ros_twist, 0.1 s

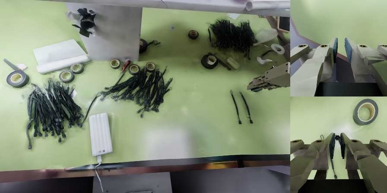R 585 -536 70, 19 -3 -98, -33 -94 -3, 10. L 505 501 132, -23 52 -82, 3 -84 -54, 14. Base. Head -8 65. Camera 344 -4 566, 40 -11 -91, -7 -99 8

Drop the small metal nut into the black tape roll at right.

right_twist: {linear: {x: -0.008, y: -0.294, z: -0.029}, angular: {x: -0.14, y: -0.01, z: -0.13}}
right_gripper: {position: 0.005}
left_twist: {linear: {x: 0.000, y: 0.000, z: 0.000}, angular: {x: 0.00, y: 0.00, z: 0.00}}
left_gripper: {position: 0.013}
cmd_vel: {linear: {x: 0.000, y: 0.000}, angular: {z: 0.00}}
head: {pan: 0.00, tilt: 0.00}
